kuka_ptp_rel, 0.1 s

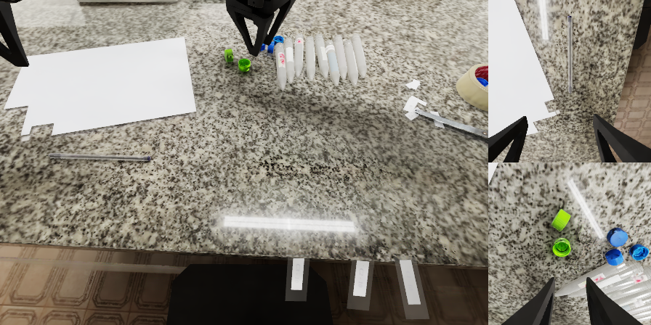R joints -111 11 112 -88 -116 -16 75, 563 2 52, 0 -3 -100, 80 -60 2, 34. L joints 136 -63 -122 121 109 -41 -88, 388 265 119, 1 0 -100, -100 3 -1, 69. Torso joints 100. Base. Camera 220 27 258, 50 0 -87, 1 -100 1

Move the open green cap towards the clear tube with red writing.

R: PTP_REL {A1 0.14, A2 -0.08, A3 0.00, A4 0.27, A5 0.00, A6 0.00, A7 0.00}
R: GRIP(35.0)
L: GRIP(69.6)
